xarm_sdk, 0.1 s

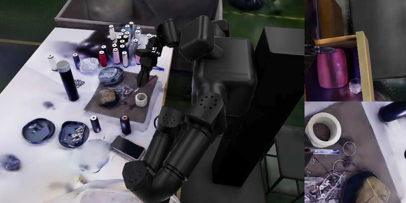R 332 -209 306, 23 46 -86, 85 -53 -5, 7. L 142 143 276, 10 -4 -99, 12 99 -3, 14. Camera 114 755 1325, 10 -64 -76, -99 -16 0
right.set_servo_cartesian([331.9, -209.1, 306.0, -176.6, -30.5, 56.5])
right.set_gripper_position(53)
left.set_servo_cartesian([142.0, 143.0, 276.2, -178.2, 5.9, 173.5])
left.set_gripper_position(113)

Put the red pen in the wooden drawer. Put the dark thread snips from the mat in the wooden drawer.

right.set_servo_cartesian([331.8, -208.9, 306.3, -176.6, -30.5, 56.5])
right.set_gripper_position(0)
left.set_servo_cartesian([124.3, 159.7, 250.4, -179.2, 4.6, 178.3])
left.set_gripper_position(0)
